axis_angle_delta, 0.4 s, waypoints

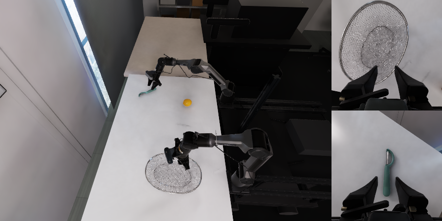R 575 -361 56, 41 33 -85, 64 -76 1, 46. L 334 249 138, 14 -3 -99, 38 -92 9, 45. Camera 371 617 1001, 5 -62 -78, -100 -9 0

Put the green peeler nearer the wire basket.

right position: 0.7 0.7 -4.3; rotation: -0.37 -0.39 0.84 1.3
left position: 0.0 0.0 0.0; rotation: -0.28 -0.60 0.75 0.1; gripper: 4.6
